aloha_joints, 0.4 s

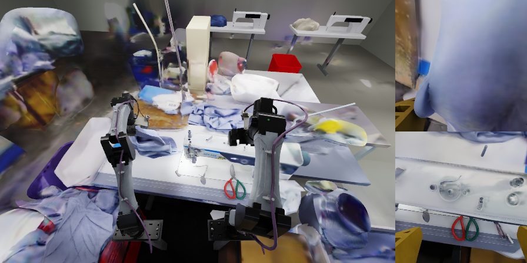R joints -13 77 98 -83 -6 -12, 274 -256 319, 47 -1 -88, 1 -100 1, 93. L joints 11 142 146 -82 -10 93, 503 336 141, 17 20 -96, -97 -14 -20, 61. Camera -126 -52 828, 66 -1 -75, -1 -100 1
[0.186, 2.474, 2.549, -1.432, -0.169, 1.617, 0.66, -0.232, 1.342, 1.706, -1.457, -0.100, -0.215, 1.00]

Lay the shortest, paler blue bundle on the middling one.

[0.190, 2.541, 2.558, -1.490, -0.096, 1.641, 0.23, -0.232, 1.342, 1.706, -1.457, -0.100, -0.215, 1.00]
